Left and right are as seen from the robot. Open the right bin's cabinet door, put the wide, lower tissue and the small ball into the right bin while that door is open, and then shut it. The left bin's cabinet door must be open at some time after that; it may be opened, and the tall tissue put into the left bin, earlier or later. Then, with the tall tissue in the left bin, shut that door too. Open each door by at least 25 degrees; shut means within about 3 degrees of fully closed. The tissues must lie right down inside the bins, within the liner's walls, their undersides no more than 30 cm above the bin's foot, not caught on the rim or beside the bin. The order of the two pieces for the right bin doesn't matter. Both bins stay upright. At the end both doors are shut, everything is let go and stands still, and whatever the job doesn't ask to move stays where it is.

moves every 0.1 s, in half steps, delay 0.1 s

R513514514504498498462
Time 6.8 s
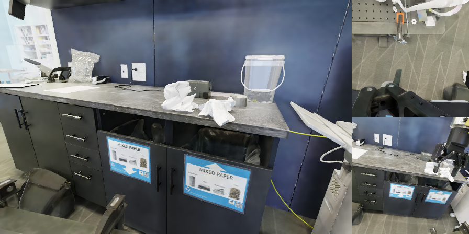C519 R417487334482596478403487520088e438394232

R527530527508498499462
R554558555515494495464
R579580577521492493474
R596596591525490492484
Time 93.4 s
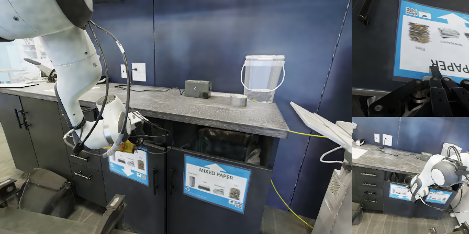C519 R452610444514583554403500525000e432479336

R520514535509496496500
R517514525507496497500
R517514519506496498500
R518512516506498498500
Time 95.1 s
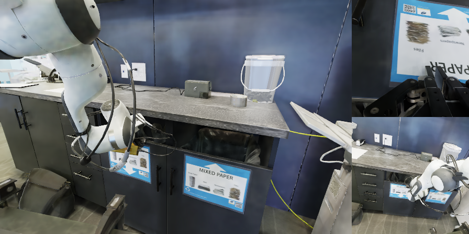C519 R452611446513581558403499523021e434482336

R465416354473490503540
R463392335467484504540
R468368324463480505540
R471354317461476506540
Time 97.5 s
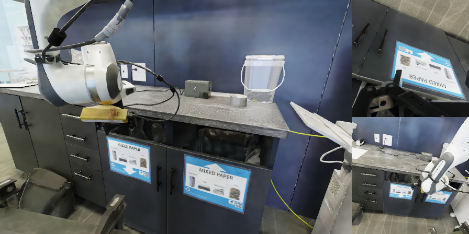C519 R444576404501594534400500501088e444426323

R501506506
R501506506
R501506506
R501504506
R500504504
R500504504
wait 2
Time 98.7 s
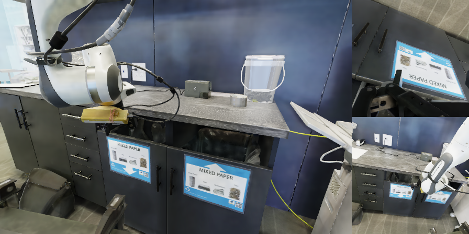C519 R444576405501594534400500501088e444427323

hold
hold
hold
hold
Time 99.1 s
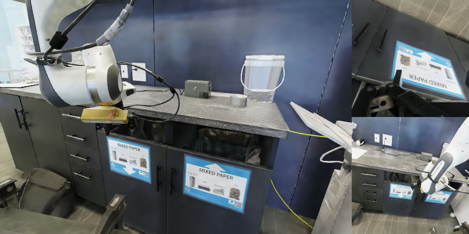C519 R444576405501594534400500501088e444427323

hold
hold
hold
hold
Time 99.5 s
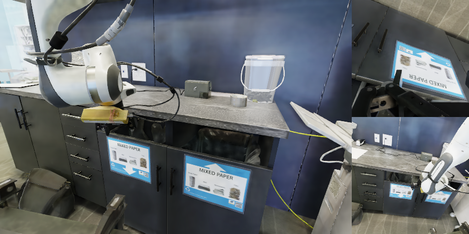C519 R444576405501594534400500501088e444427323

done
